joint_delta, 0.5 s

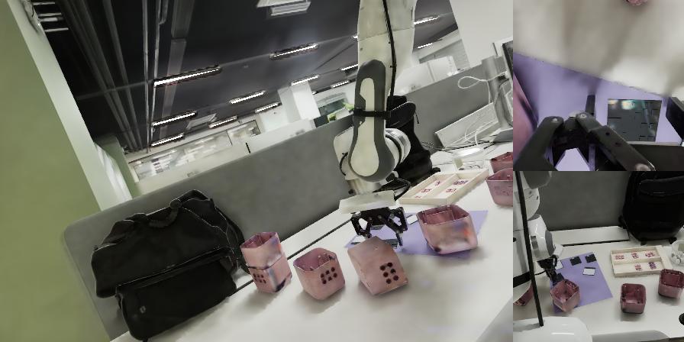R joints 9 31 5 -131 -8 162 75, 501 129 19, -1 0 -100, 81 58 -1, 66. Camera -83 600 399, 95 -30 -7, -31 -88 -36

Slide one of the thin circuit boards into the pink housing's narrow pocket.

R503522497514498511502499
